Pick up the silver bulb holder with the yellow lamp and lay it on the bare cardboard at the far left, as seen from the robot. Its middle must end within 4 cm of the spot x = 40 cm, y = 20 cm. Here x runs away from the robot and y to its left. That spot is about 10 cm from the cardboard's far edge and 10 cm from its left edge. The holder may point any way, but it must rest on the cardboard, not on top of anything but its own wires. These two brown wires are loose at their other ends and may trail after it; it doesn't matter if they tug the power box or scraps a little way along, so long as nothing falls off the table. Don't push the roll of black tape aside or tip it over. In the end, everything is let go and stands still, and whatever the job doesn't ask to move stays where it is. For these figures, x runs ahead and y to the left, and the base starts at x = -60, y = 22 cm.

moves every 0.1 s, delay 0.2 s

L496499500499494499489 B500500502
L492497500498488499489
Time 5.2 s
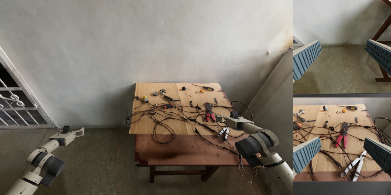C542 R611655384502559581600501497076e618631260 L396677376501558582600499500076e391636247 E500543

L490496500497484498492
L489496500496481497500
L490495501497481498500
L489495501497482498500
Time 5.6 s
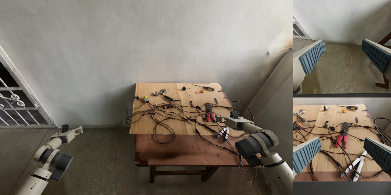C542 R611655384502559581600501497076e618631260 L391676376483562577597497524065e404635251 E500543

L489495500496482497500e512492522
L489495500497481498500e503493524
L489494501497481499500
L490494501496482498500
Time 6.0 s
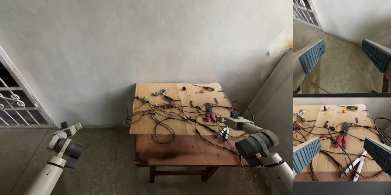C542 R611655384502559581600501497076e618631260 L386674375464567565586496552065e414631261 E500543

L489494501497482497500e499487531
L489494501497481498500e492486533
L488494502497482499500
L488493502497482498500
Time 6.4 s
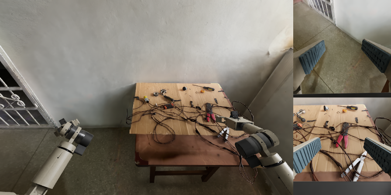C542 R611655384502559581600501497076e618631260 L381673375449572548566497575065e417625273 E500543

L490494501497484498500
L492495501498487499500e491482527
L496497501499494500500e490492514
L498497502
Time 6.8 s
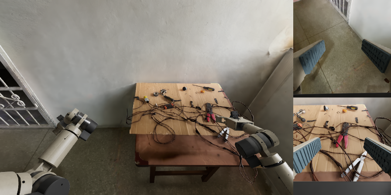C542 R611655384502559581600501497076e618631260 L377671375442575531546499589065e416617285 E500543

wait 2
B502500494
B503501488
B504501483
B505502481
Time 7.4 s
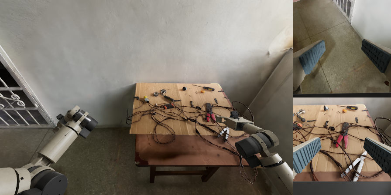C542 R611655384502559581600501497076e618631260 L376671375441575530546500589065e415616288 E500543

B506502479
B506503479
B507503479
B506503479
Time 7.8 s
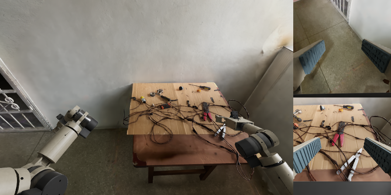C542 R611655384502559581600501497076e618631260 L376671375441575530546500589065e414616288 E500543

B507502479
B506502479
B506502479
B506503479
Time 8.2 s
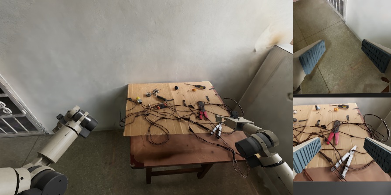C542 R611655384502559581600501497076e618631260 L376671375441575530546500589065e414616288 E500543

B506503479
B507503478
B507503479
B507503479
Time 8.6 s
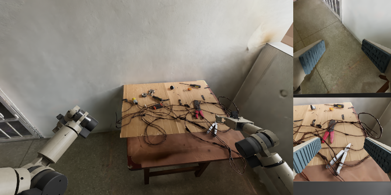C542 R611655384502559581600501497076e618631260 L376671375441575530546500589065e414616288 E500543

B506503478
B506503479
B506503479
B506503479
